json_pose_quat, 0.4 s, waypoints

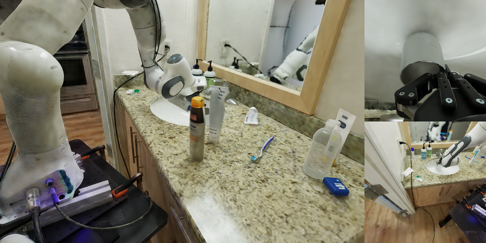R 702 29 -53, 54 0 -84, 12 99 7, 7. Camera -92 -574 374, 66 61 -44, 68 -73 2
{"arm": {"position": [0.702, 0.029, -0.053], "rotation": [0.282, 0.065, 0.957, 0.018], "gripper": 0.007}}

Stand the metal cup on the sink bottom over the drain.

{"arm": {"rotation": [0.278, 0.067, 0.958, 0.018], "gripper": 0.035}}
